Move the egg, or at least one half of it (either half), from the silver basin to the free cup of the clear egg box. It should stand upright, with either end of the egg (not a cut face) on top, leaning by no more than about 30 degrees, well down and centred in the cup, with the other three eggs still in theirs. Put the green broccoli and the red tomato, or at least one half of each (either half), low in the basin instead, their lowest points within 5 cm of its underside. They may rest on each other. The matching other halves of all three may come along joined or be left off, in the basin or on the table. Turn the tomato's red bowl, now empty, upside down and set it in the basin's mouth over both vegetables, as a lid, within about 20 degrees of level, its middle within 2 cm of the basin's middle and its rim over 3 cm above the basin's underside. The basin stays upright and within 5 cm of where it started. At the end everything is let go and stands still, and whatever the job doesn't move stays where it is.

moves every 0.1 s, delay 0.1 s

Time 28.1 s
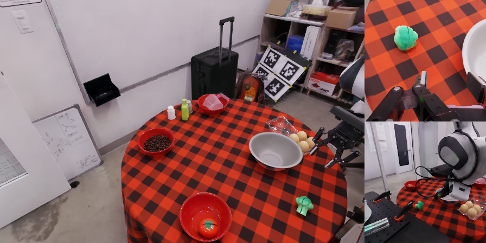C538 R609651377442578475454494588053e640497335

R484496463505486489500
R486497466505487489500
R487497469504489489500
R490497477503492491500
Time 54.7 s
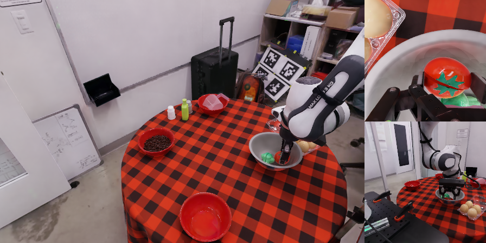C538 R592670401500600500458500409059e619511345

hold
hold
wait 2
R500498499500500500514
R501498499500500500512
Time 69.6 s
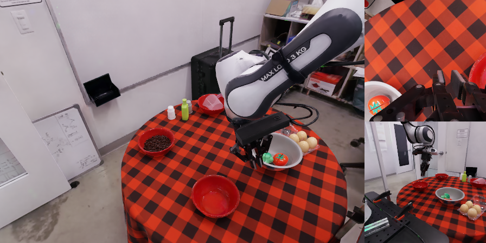C538 R552635362529592474406522474017e601497317

R500500500500500500511
hold
hold
hold
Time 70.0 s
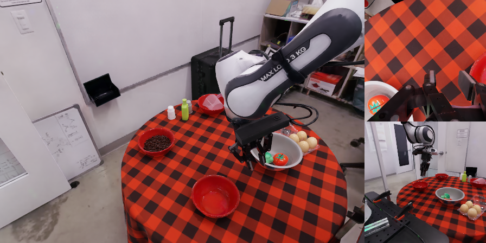C538 R552635362529592474406522474032e601497317

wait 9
R497502502493500504500
R493505504487501507500
R489509508481501511500
R486513512478501512500
R482516513476501513500
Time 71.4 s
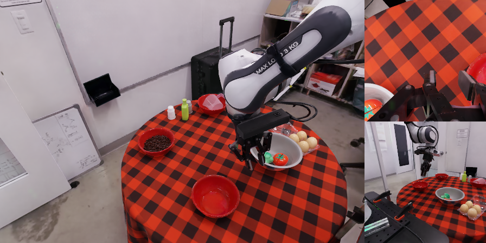C538 R551636363524590464405514472032e601499321

R479519513476501513500
R477521513476501514500
R476521513476501514500
R475521512476501514500
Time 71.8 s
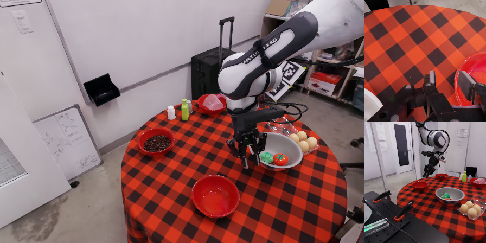C538 R549641366513582445404496471032e600509332

R475521512476502514500
R475521511476502514500
R477520511477502514500
R481515509482502511500
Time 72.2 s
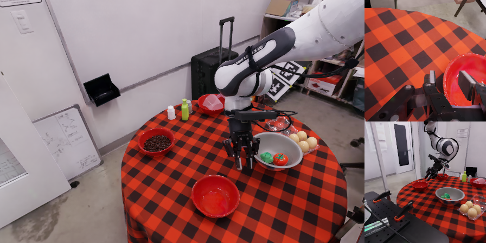C538 R545646368504568427406478474032e600524344

R484513506487502509500
R486510502491502506500
R487507499493501505500
R488505498494501504500
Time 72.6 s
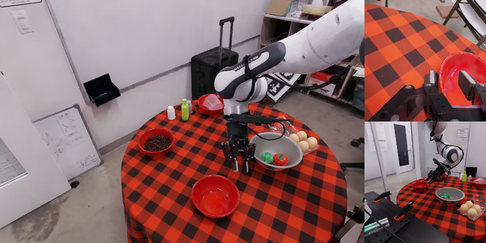C538 R542652369499559419408468478032e601537350

R490505498495501504500
R492505498495502504500
R493505498495502504500
R494502499496502503500
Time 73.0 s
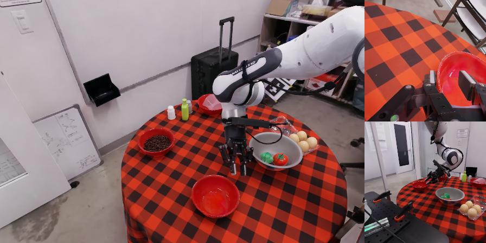C538 R541654368498556417409465479032e600541351

R494500500497502502500
R494498501497503502500
R494496501498503502500
R495496501498502502500
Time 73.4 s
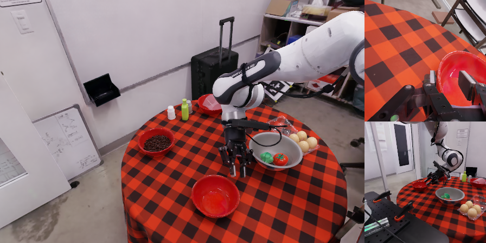C538 R541655368498555416409464479032e600543352

R495496501498502502500
R496496501
R498498501
hold
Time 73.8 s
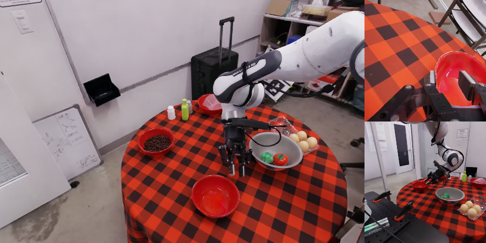C538 R540654368496554416409462481032e601543352

hold
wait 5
R500509494
R500516489
R500522486
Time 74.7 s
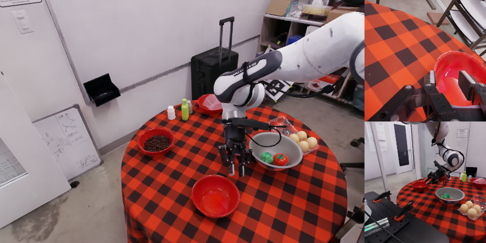C538 R539655368495553415409462482032e601544352

R499520488
R499518489
R499516491
R499514492
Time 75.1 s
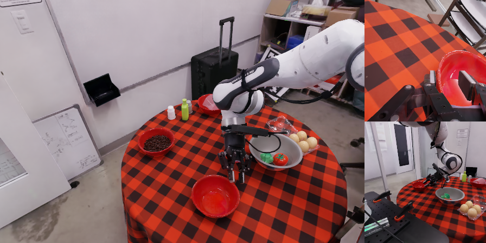C538 R539660364496551414409462482032e600547352

R499513492
R500512492
R500512492
R500512493
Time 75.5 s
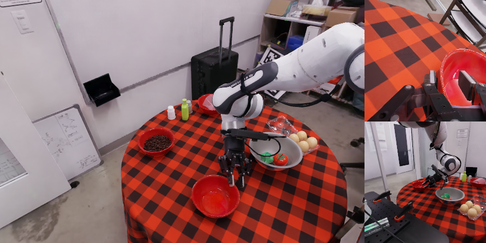C538 R539662362496551414409463482032e600548352

R500511493
R500509495
R500507496
R500505498
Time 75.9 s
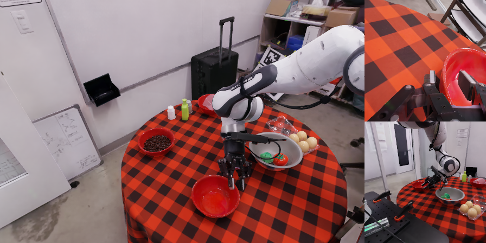C538 R539664361496551414409463482032e600548352

R500504498
R500504498
R501503498
R501500498
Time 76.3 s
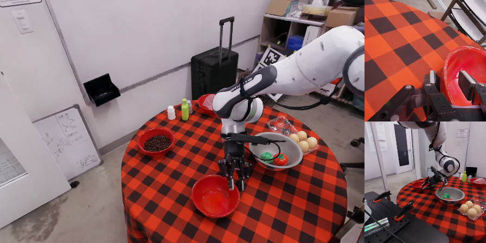C538 R539666361495552415409462482032e599548352

R501498499
R501496500
R502496501
R502496501
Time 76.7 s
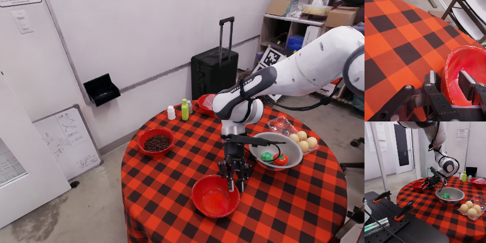C538 R539666360495553415409462482032e599548352

R502498501
hold
hold
hold
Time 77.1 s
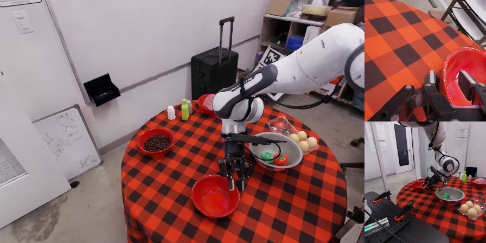C538 R539665361495553415409462482032e599547352

hold
hold
hold
hold
R499502499500500500468
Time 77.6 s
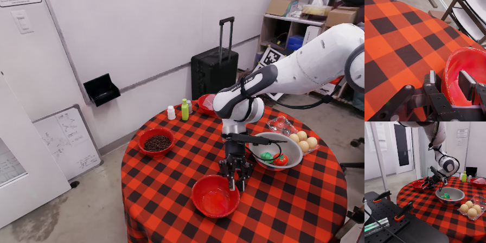C538 R539665361495553415409462482032e599547352

R498503498500500500468
R498504498500500500471
R499504499500500500481
R499503500500500500490
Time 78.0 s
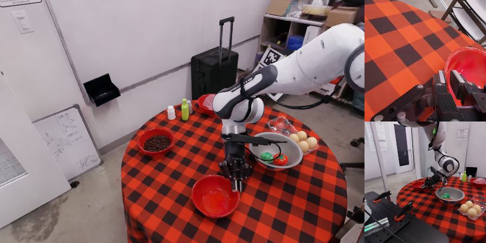C538 R539666360495553415409462481009e599547352

R500502500500500500492
R500491500500500499492
R500479500500500499492
R504470502507500496492
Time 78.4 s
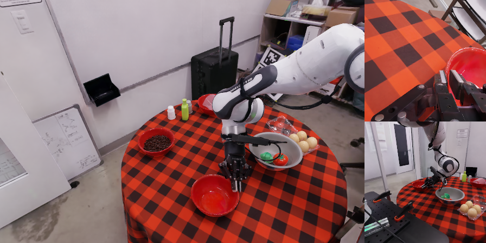C538 R539665360495553416409462481008e599545351

R508462504514500492492
R513459505520500488492
R518456504523500485492
R524458503525500484492
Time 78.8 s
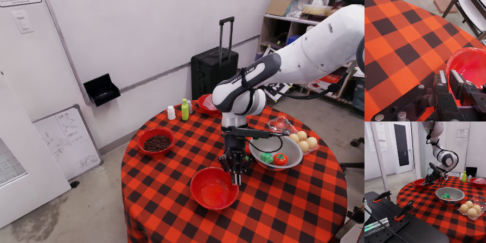C538 R539658363497563423408468478008e599535348

R529460503525500484492
R532463504525500484492
R534465505525500484492
R534466506525500484492
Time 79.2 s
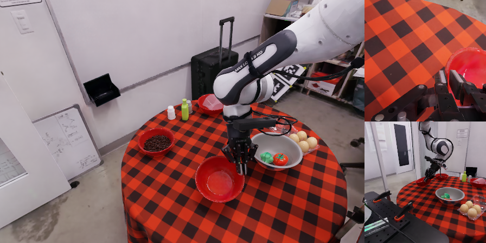C538 R543649366505578438405485473008e598518338

R533467507525500485492
R533469508525500485492
R533470510526500486492
R533471511526501486492
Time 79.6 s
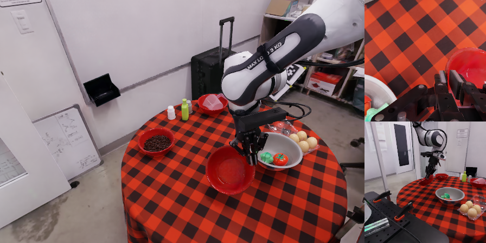C538 R552640370518590461404507472008e600504326

R532472512526501486492
R532473513526501486492
R531474514526500487492
R531476515526500487492
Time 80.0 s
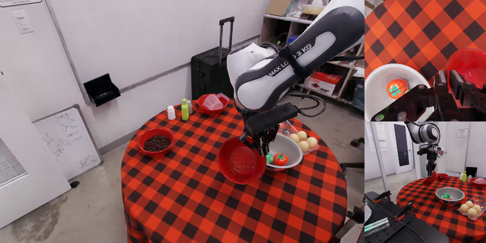C538 R562633375531594484407527476008e603495316

R531477515526500487492
R531479516526500488492
R530480517526500488492
R529482518527500488492
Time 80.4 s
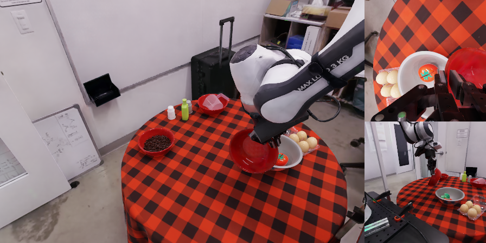C538 R571628379544590506412544484008e605491310

R528484519527500488492
R526487519527500489492
R526489520527500489492
R525491520527499488492
